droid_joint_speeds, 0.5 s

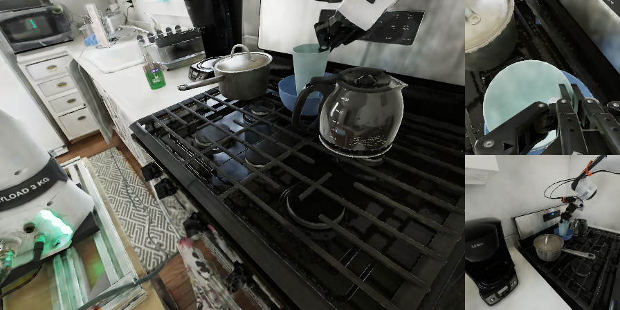R joints -15 35 -15 -87 54 104 69, 682 -153 180, 24 65 -72, 89 -45 -11, 9. Camera 130 -511 367, 43 66 -62, 78 -62 -13

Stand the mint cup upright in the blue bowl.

[0.00, 0.04, 0.00, 0.00, 0.02, 0.02, -0.03, 1.00]
